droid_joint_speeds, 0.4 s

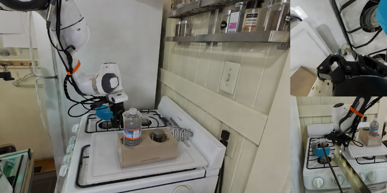R joints 2 17 17 -134 -30 152 84, 506 166 45, 13 -11 -99, 64 77 0, 50. Camera 258 -543 492, 45 83 -32, 89 -46 6

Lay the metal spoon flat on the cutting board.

[0.03, 0.05, -0.04, 0.01, -0.05, 0.04, 0.04, 0.42]
